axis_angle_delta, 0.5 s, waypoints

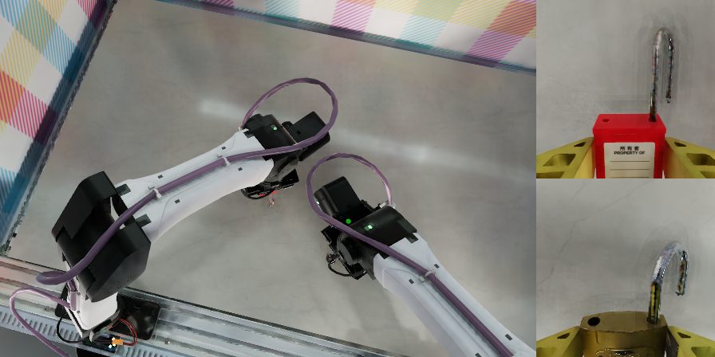R 229 -127 58, 6 -9 -99, -67 -74 3, 48. L 322 61 58, 6 8 -99, 50 -86 -4, 38. Camera 142 16 748, 26 6 -96, 23 -97 1

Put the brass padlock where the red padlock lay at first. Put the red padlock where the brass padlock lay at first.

right position: 5.0 -4.7 3.3; rotation: 0.54 -0.21 0.81 2.7; gripper: 0.4
left position: 4.6 6.6 4.0; rotation: -0.05 -0.42 -0.90 9.9; gripper: 0.0
